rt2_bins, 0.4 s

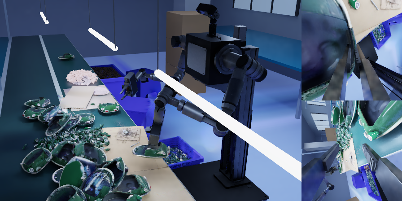R 386 -497 117, 69 64 -33, -24 -24 -94, 43. L 415 224 109, -11 -48 -87, -49 -74 47, 7. Camera 947 1614 874, -32 -88 -34, -94 34 0

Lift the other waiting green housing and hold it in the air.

0 147 204 133 128 129 173 140 127 50 132 127 129 122 255
